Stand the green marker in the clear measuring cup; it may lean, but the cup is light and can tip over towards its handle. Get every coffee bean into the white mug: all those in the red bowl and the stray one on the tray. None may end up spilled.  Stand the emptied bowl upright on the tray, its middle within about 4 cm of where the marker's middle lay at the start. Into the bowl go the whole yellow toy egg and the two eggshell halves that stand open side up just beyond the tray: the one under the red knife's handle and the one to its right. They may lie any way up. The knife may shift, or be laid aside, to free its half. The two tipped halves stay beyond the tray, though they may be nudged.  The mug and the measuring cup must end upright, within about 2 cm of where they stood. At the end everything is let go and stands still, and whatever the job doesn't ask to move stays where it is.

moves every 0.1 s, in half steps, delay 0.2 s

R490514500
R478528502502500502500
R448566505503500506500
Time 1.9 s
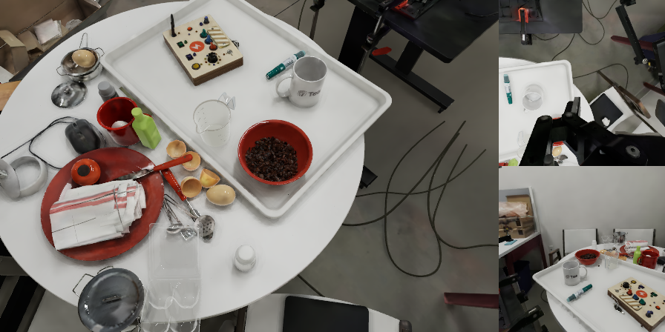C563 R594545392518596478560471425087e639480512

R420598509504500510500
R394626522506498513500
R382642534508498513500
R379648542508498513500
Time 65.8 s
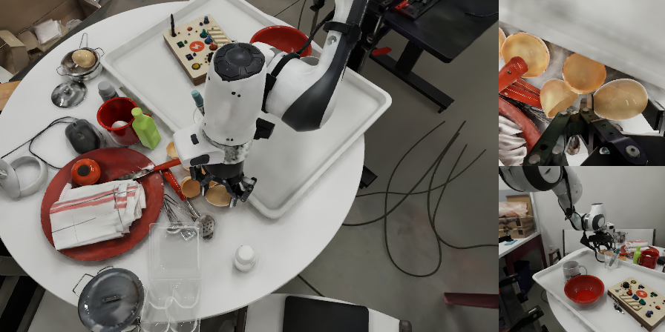C563 R485666318485597481591506460060e558550414

R516444524
R522406537
R530364558503502495490
R537334579507502495490
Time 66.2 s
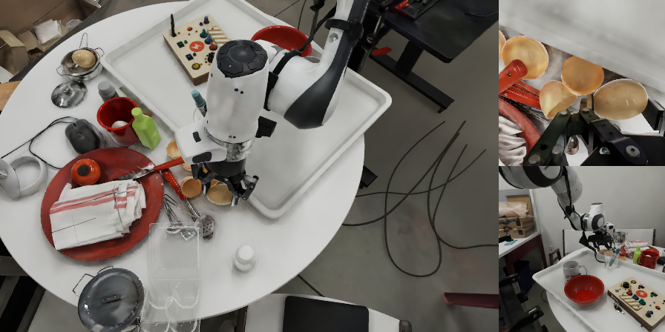C563 R486664319485597480591506460060e558543415

R545328602511502492490
R550334617513502490490
R555366637514500488490
R555396649515500483490
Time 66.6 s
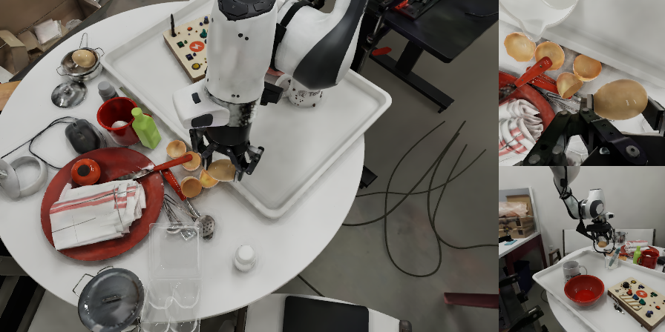C563 R489642327486597482591506460060e559521419

R560420666517502483490
R565432676517502481490
R570434679517504481490
R574432678515504481490
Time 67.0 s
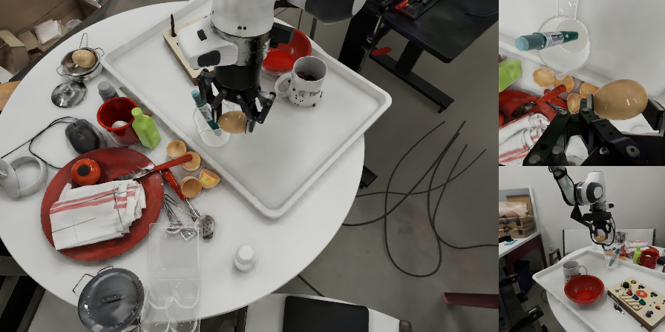C563 R496631348492599490592503461060e562501430

R576428678515504481490
R576424680513504482490
R574426676514504484490
R571426673512506484490
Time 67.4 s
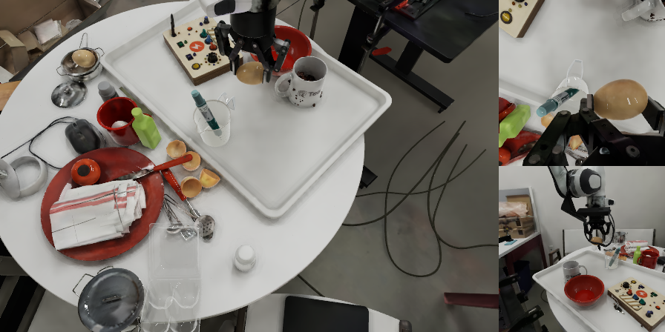C563 R507624377501600499592499462060e569485443

R557462647510506486490
R541494625508506487490
R521554588506506489490
R504602558505506491490
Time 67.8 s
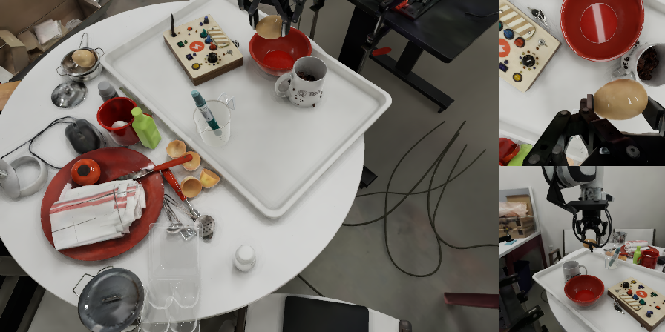C563 R515621398507600505592496461060e574478451

R492640536501506496490
R484666527502506498490
R481668521
R479660518
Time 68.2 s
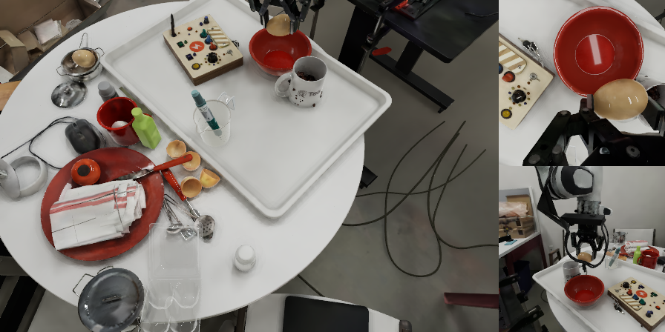C563 R521637408512599508592492461060e569482450

R475630510
R470606505
R468570501
R467544499
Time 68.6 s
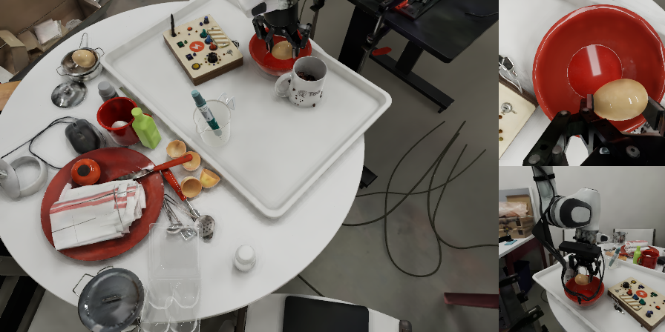C563 R525658412514599508591491460060e559492443

R465522498
R463510496
R461504496501502506514
R461504496501502506514
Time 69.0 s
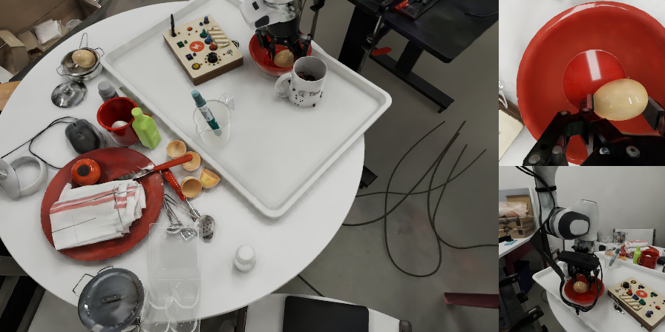C563 R526663413514599508591490460060e556497441

R461504496501502506514
R461504496501502506508
R461504496
R465506496
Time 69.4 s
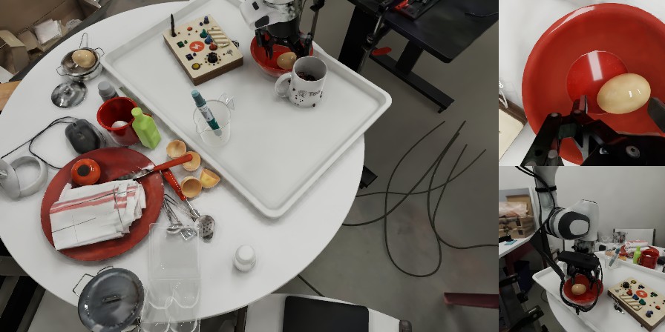C563 R526663413513599507591491460074e556497441

R475506494
R487508494
R497506496
R502504498
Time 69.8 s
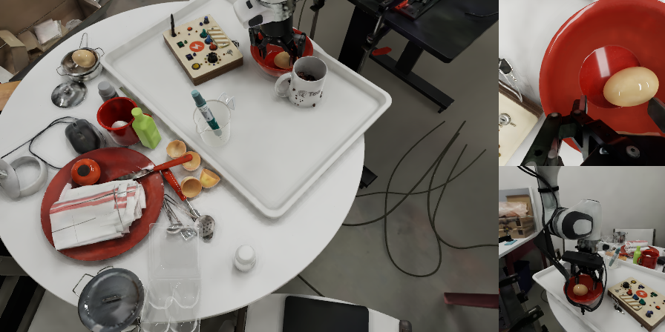C563 R521663413511599507591493459074e555498441

hold
R502496502
R502496502
R502496502
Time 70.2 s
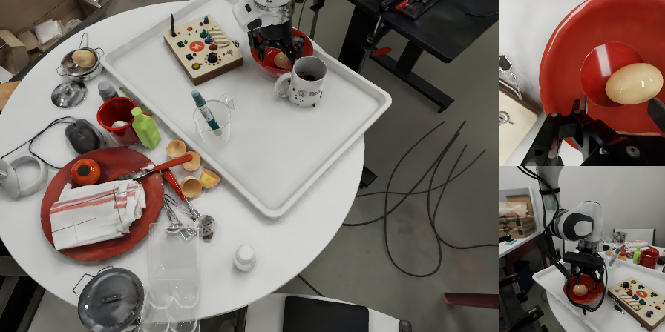C563 R521664412511599508591493459074e555499440

R502496502
R502496502
R502496502
R502496502
R502496502
